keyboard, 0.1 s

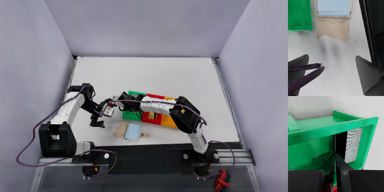R -47 892 487, -18 80 58, 15 -56 82, 0. L -201 821 347, 65 74 -15, -23 0 -97, 90. Camera 957, 0 86 52, 100 -1 0

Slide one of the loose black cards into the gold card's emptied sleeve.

R> x1 L> x1
